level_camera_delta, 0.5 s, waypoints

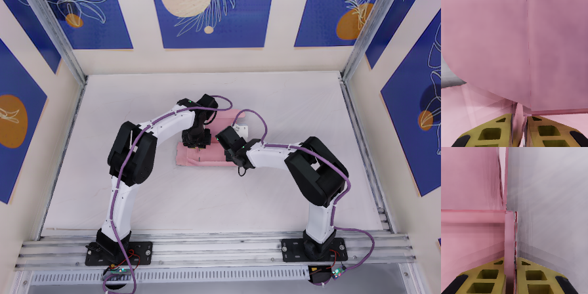R 62 931 541, 2 80 61, 100 -2 0, 6. L -88 929 554, 0 100 10, 100 1 -5, 11. Camera 955, 0 86 51, 100 0 0

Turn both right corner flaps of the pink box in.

R500500500500500500494 L503490502501497499497
